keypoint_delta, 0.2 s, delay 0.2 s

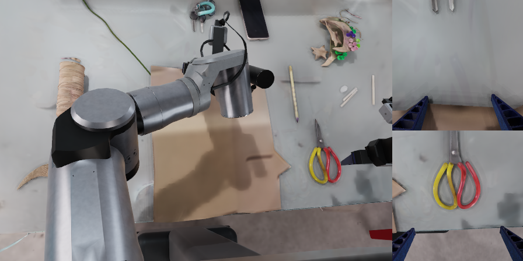R 529 557 84, 0 100 0, 100 0 5, 102. L 166 686 365, 1 82 58, 100 0 -2, 79. Camera 700, 19 95 24, 98 -20 0

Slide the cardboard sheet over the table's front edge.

R500500500496500500505500500 L505501430505501498497501500
